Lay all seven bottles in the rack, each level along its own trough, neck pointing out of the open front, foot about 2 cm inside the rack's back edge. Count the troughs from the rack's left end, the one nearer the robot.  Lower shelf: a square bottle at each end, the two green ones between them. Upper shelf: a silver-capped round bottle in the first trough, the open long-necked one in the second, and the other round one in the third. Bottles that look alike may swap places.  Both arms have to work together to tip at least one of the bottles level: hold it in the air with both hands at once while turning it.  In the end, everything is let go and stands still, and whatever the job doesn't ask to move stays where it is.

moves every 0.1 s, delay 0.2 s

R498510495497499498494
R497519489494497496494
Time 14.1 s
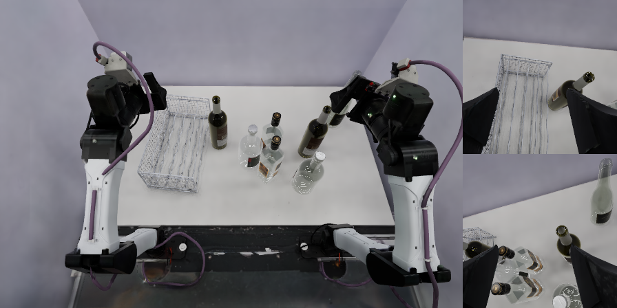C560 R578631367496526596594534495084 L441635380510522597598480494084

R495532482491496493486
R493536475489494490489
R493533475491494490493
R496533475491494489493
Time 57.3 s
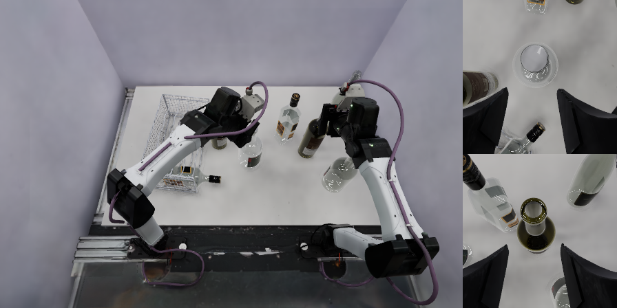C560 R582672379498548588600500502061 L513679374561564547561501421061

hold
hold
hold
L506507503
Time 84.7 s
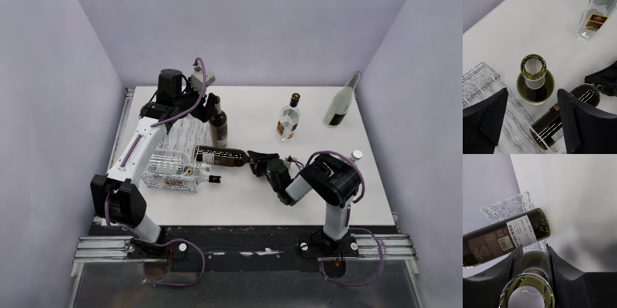C560 R518728379468534589496593463027 L485672399565543563569502427062

R470503505500504498490 L528527524499499499486
R471502506500505498490 L527521524499499499486
R470501506500504498490 L520513517500499498490
R470501505500504498490 L515507510
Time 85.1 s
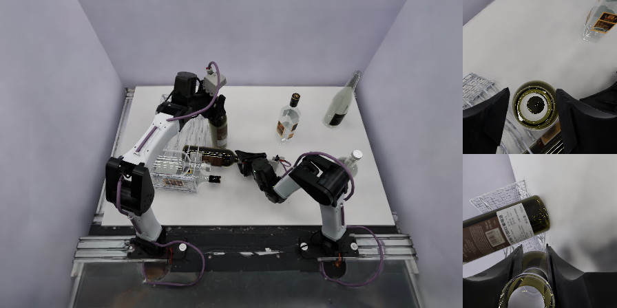C560 R508729379468534588496593462027 L491682405564546561568502427058

R470501505500504498490 L510505503
R470501505501504498490 L508505501
R472500505501503497490 L508507500
R475499504501503497490 L508508500
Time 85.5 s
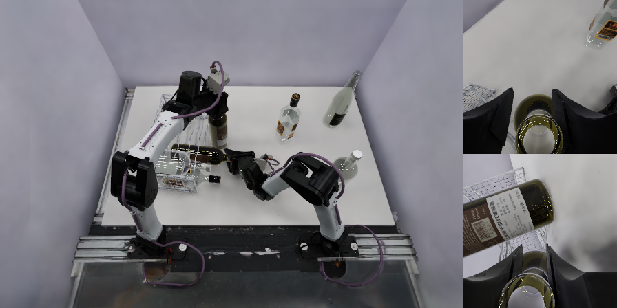C560 R495729381468534588496593463027 L494683409564544563569503427048

R479498505501503496490 L507508500
R481497505501503497490 L505508500
R491507502500503493490 L502506501
R502518498498502489490 L501504500
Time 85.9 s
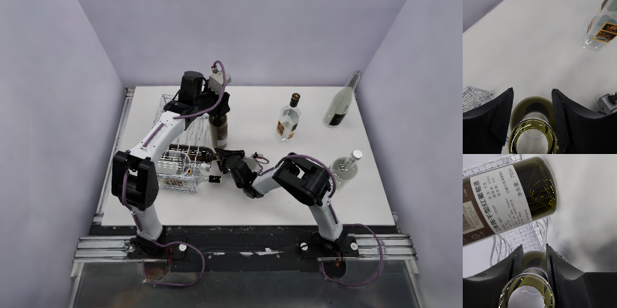C560 R486729383467534588498593463027 L496684409565544562569501428048

R510527494496501485490
R514533492496500482490
R518543489494499477524
R523554485492498472524
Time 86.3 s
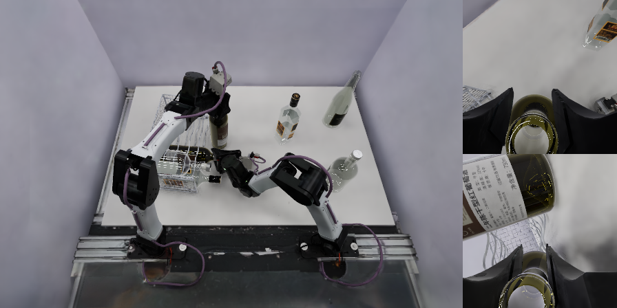C560 R483730383468536588500593462027 L496685409564544562569501428048

R532552483492498473522
R540550481492498473500
R551548478492498474500
R558542475492498474500
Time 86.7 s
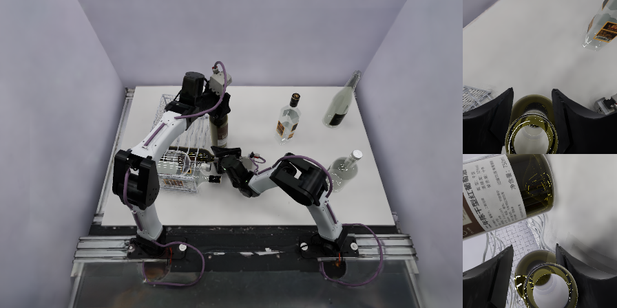C560 R484731382468536587500592462049 L496685409564544562569501428048

R556527479494498479500
R553519483496498482500
R541512486498498486500
R531511487498497487500
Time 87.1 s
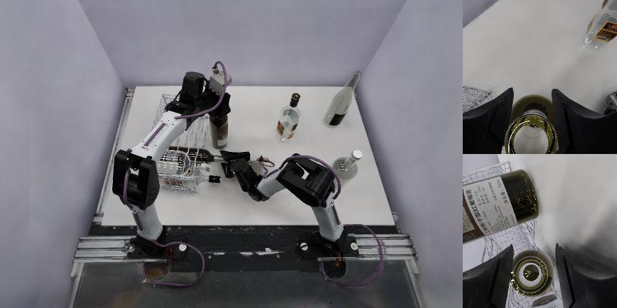C560 R493732379469539587501592460049 L496685409564544562569501428048

R524514489498497487500
R521514490499498488500
R521517492498499487500
R521519492498500486500
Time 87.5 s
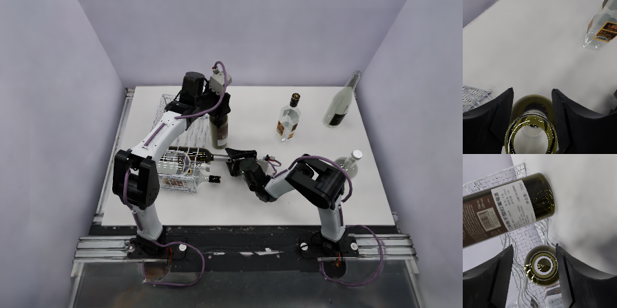C560 R497726378466534588495593462049 L496685409564544562569501428048

R521520492497500486500
R521519492498500486500
R521519493498500486500
R521518493498501487500
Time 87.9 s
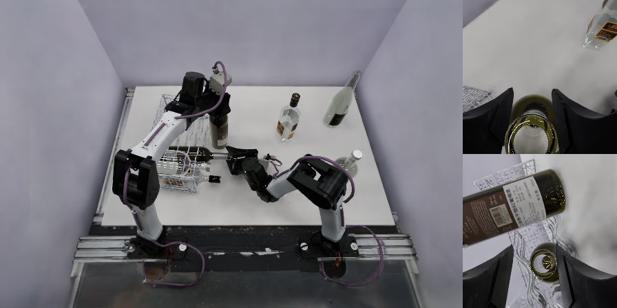C560 R498723378464530588492593465049 L496685409564544562569501428048

R521519493497501487500
R520521493497501486500
R519525493496500485500
R519527493496500484500
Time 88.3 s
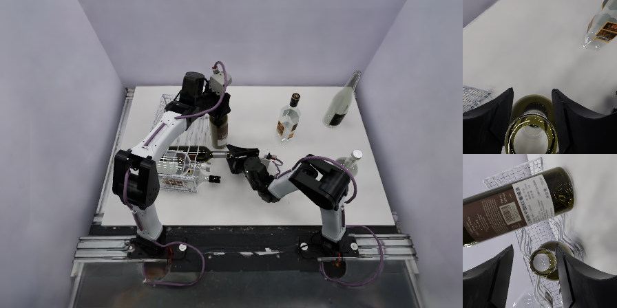C560 R498720378464528589489594466049 L496685409564544562569501428048

R519528493496501484500
R519528493496501483500
R519528493496501483500
R517526494496501484500
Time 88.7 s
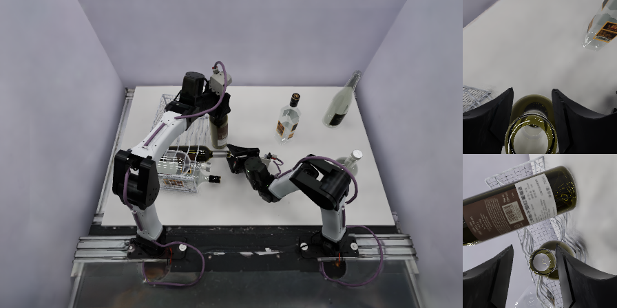C560 R499720378463527589488593466049 L496685409564544562569501428048

R514523496497501485500
R510519497497501488500
R506516498497501490500
R504511498498500494500
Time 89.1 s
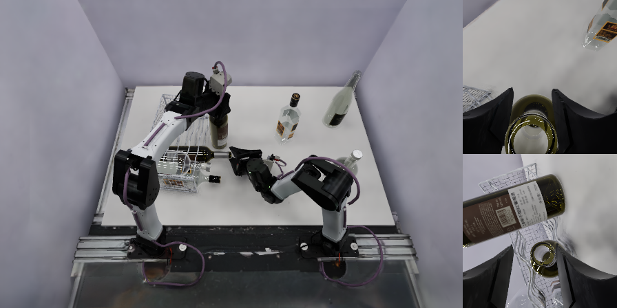C560 R502723377465531589495594465049 L496685409564544562569501428048

R501506499499500497500
R500503499
R500503499
R500502499
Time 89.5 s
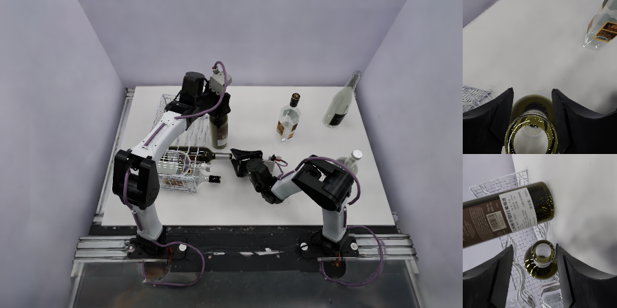C560 R503725377468534588501593464049 L496685409564544562569501428048

R500502499
R500502499
R499502499
R500502499
R500502499
R500502499
hold
L500500500500500500460
L500500500500500500460
L500500500500500500464
L499500500500500500474
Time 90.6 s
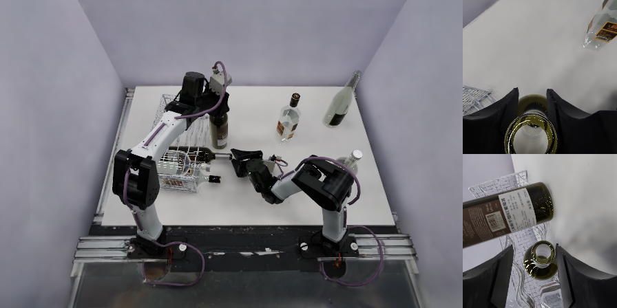C560 R503726377468535588501593464049 L496685409565544562569501428031

L499500500500500500474
L499500500500500500474
R502495498501498498500
R505490495503495496500
R510480491507491492508
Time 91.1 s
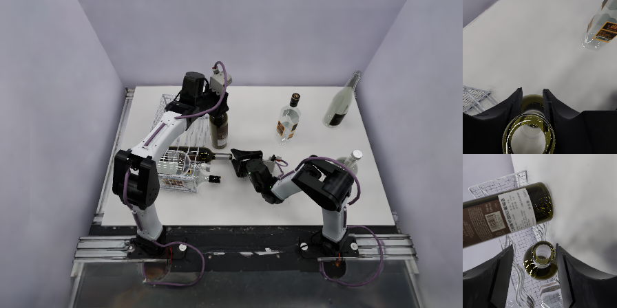C560 R503726377468535588501593464049 L496685409565544562569501428027

R512469489511487490508
R513462486515484487512
R512461483516481486507
R511464480517479484510
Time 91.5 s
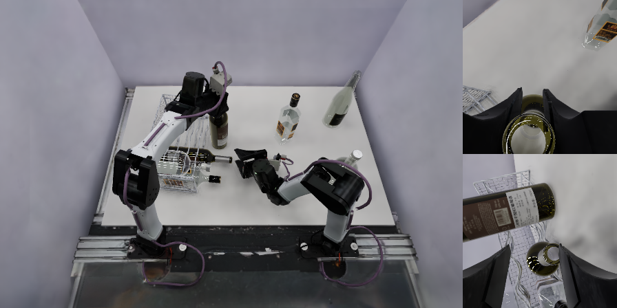C560 R508721374466533588509594468058 L496685409565544562569501428027

R511466479518479483506
R511470478519479482510 L502490502503500499490
R511475476518478481506 L503479504506501498490
R511480475518478481510 L504467503508501498490
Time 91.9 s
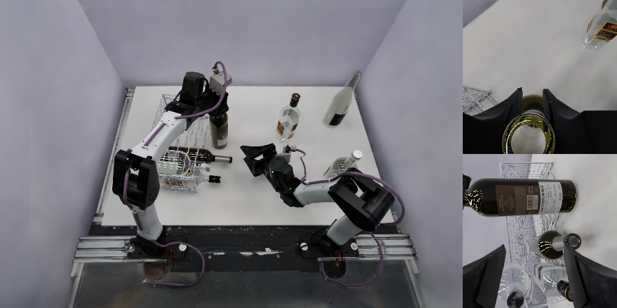C560 R514708370457522587523596486069 L496685409565544562569501428027

R511481474518479481506 L505454502509502498490
R509485473517479482508 L517450496508506500490
R508488474516480482500 L531445492509509502490
R504494478513483484500 L535448493510510502490
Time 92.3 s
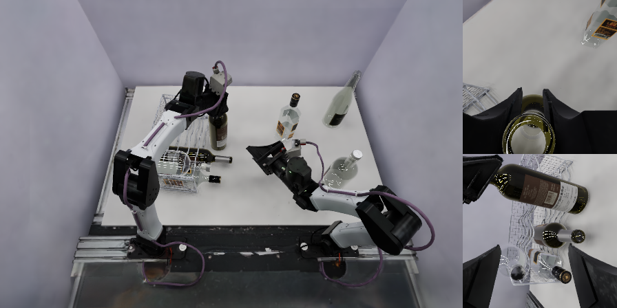C560 R520698364446513583536593508080 L496684408564547561569500427027

R503498479511484485500 L539454489510512502490
R503501479511485486500 L536461488510511501490
R505500480511485486500 L536461488510512501490
R503500484509488489500 L526464494510509499490
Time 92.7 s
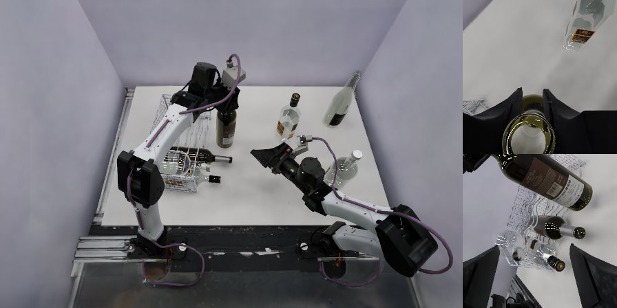C560 R524693359438508578544586526083 L507675403569549554560503420027

R502498483509487490500 L528458490511511497490
R502498482510487490500 L529455485511513495490
R505497480511487489500 L534452479511515493490
R503498484509489491500 L529456484511513493490
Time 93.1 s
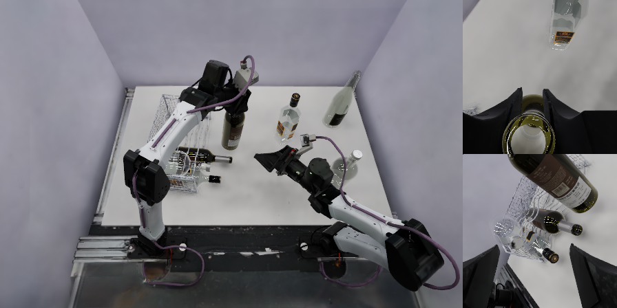C560 R526690355432505573548579538083 L515673398572551547552504415027

R503499483509488490500 L527456477511514492490
R503501482509488489500 L522457472510514492490
R505499480511487488500 L521454466511515492490
R502498483509489491500 L516453473511513492490
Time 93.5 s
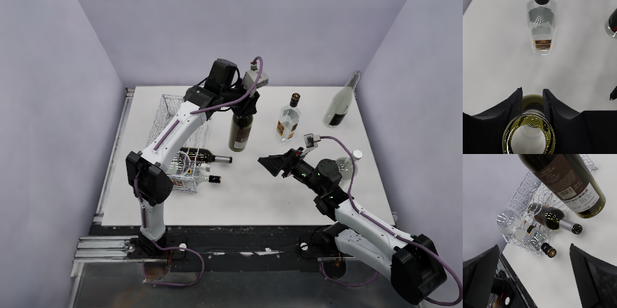C560 R529687352428503569549572549083 L522669391578550538542504409027

R502498483510488491500 L513452465511514491490
R503498482510487490500 L508452459510515490490
R506495480512487490500 L506452451510517490490
R506490478514486490500 L504457444508518491490
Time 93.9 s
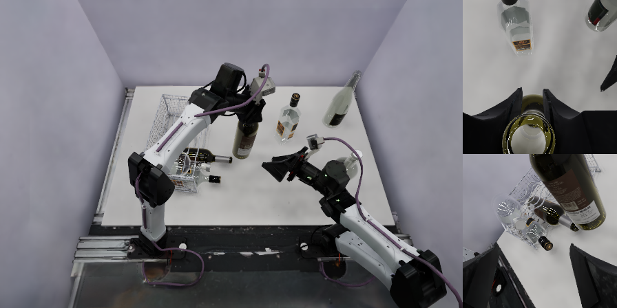C560 R532685348423501564550563559083 L527669383581551528532502405027

R504489476514485490500 L504463441506519491490
R504489477514485489500 L503471442505519492490
R501490482511488492500 L502475458505515493490
R502488481512488492500 L501476459505515493490
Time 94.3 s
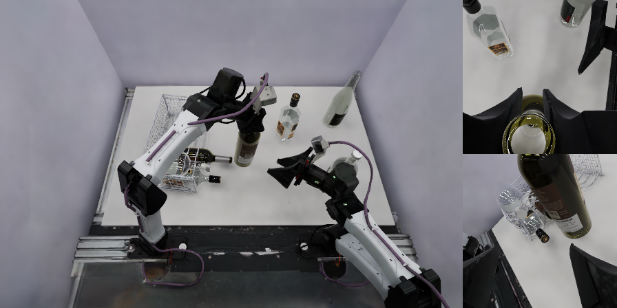C560 R535683343418500558549552570083 L527665369585549517519501402027

R502488480512487492500 L501476458505515492490
R505485479514487491500 L500478450504517492490
R503487483511489493500 L500476457504515492490
R503488480511488493500 L501475455503515491490
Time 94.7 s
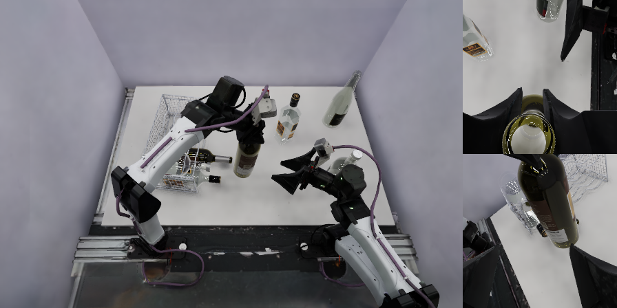C560 R538680338414499551547540579083 L527666358586550506508499400027

R503490478511488493500 L500477455503515491490
R505488477513488492500 L499481453503515492490
R503488480511489494500 L500480459503514492490
R502489480511488493500 L501479464502513492490
